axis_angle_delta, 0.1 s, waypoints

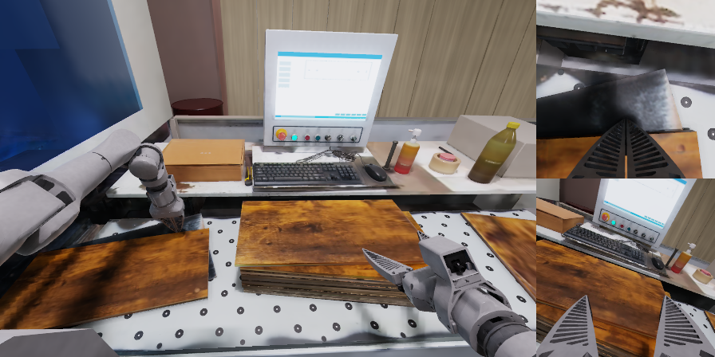R 118 -274 220, 92 -3 -38, 10 -94 33, 119. L 377 353 23, 21 3 -98, 16 -99 0, 0. Base. Camera -225 23 615, 85 -1 -52, -1 -100 0

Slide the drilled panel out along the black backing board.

right position: 0.1 0.0 0.0; rotation: 0.24 0.64 -0.73 0.1; gripper: 11.9
left position: 0.0 -0.2 0.1; rotation: 0.29 -0.60 0.75 0.7
base: 0.0 0.0 0.0
